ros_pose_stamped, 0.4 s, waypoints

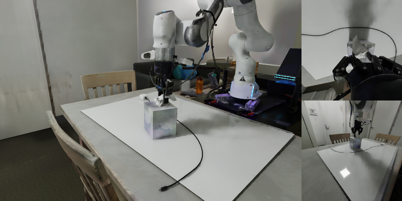R 670 21 154, -1 0 -100, 26 96 -1, 52. Camera 1177 637 421, -55 -77 -32, -81 58 0
pose: {position: {x: 0.6698, y: 0.0212, z: 0.1543}, orientation: {x: -0.132, y: -0.991, z: 0.002, w: 0.003}}
gripper: {position: 0.0523}

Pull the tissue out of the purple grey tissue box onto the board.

pose: {position: {x: 0.6640, y: 0.0131, z: 0.1943}, orientation: {x: -0.131, y: -0.991, z: 0.000, w: 0.002}}
gripper: {position: 0.0125}
